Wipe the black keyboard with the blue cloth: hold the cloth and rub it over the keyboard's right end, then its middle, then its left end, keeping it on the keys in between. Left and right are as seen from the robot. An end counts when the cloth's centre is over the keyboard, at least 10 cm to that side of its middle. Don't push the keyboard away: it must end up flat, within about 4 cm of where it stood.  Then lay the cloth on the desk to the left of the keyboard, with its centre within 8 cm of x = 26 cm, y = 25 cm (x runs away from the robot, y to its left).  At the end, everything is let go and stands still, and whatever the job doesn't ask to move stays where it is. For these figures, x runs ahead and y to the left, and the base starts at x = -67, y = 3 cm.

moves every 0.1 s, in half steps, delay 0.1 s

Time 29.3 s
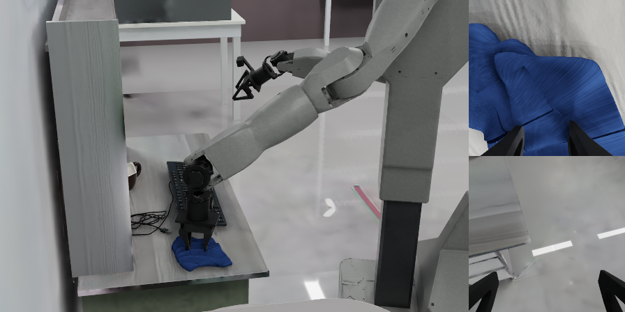C522 R502680856423560520514485598089e651650824 L479716624497600499599503486037e573608645 E500551

hold
L500498500500498498540
L500498502500498498540
L498498500500500500540
L500496498500500500521
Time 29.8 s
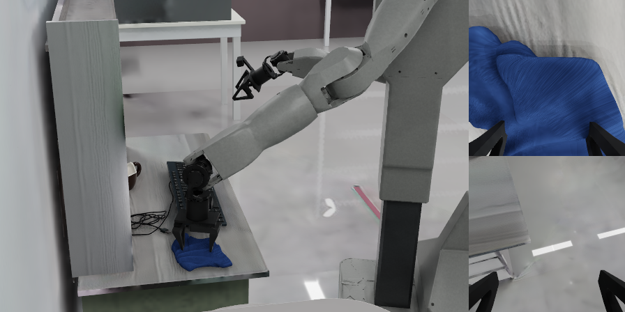C522 R502680856423560520514485598089e651650824 L479716624497600499599503486081e573608645 E500551

L501488496500498502509
L501482496
L503460493499500506500
L508444489497500509500
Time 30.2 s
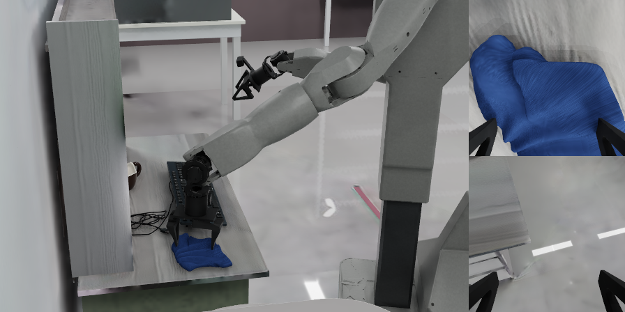C522 R502680856423560520514485598089e651650824 L478713626495600500599505486089e575606642 E500551

L516426487496500511500
L522416482494498513500
L539418490496498513500
L550426494496500513500
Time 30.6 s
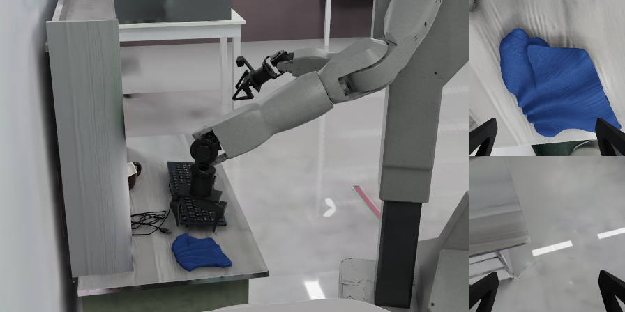C522 R502680856423560520514485598089e651650824 L479698626486599498598514487089e585598628 E500551

L558442497496500511500
L558450497495500509500
L546468497497500505500
L530480497496500503500
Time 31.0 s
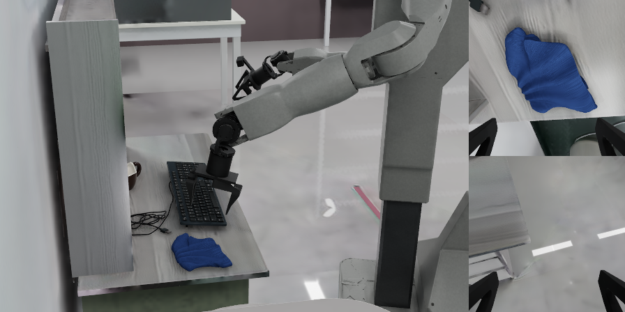C522 R502680856423560520514485598089e651650824 L488686628478597496597521487089e596587615 E500551

L514492496
L508498501
L504502499
L504502499
